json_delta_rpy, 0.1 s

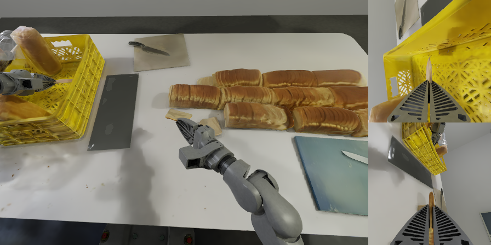R 549 -199 196, 75 57 -34, 46 -8 88, 7. L 782 434 161, 73 -2 -68, -68 2 -73, 1. Camera 235 -243 715, 52 5 -86, 4 -100 -3

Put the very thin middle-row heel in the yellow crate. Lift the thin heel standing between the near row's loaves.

{"right": {"grip": 0.04}, "left": {"position": {"x": 1.6, "y": 0.7, "z": -12.0}}}
